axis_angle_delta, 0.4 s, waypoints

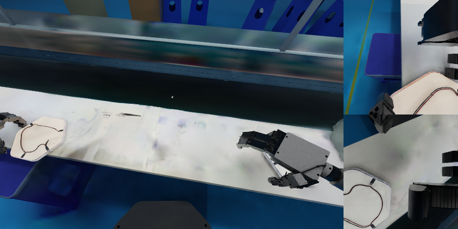R 384 -376 122, 4 7 -100, -95 -31 -6, 121, tips -62 -29 152, -100 -166 147, -76 -186 143, -6 -90 64. L 504 694 42, -31 16 -94, 89 39 -23, 125, tips -62 49 146, -93 189 127, -72 216 121, -11 105 32. Camera 244 -41 623, 56 -1 -83, -1 -100 1

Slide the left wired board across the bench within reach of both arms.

right gripper: 12.4; thumb: 0.0 0.0 0.0; index: 0.0 0.0 0.0; middle: 0.0 0.0 0.0; ring: 0.0 0.0 0.0
left position: -3.9 -1.9 -0.2; rotation: -0.03 0.04 1.00 5.1; gripper: 12.4; thumb: -0.1 0.0 0.0; middle: 0.0 0.0 0.0; ring: 0.0 0.0 0.0
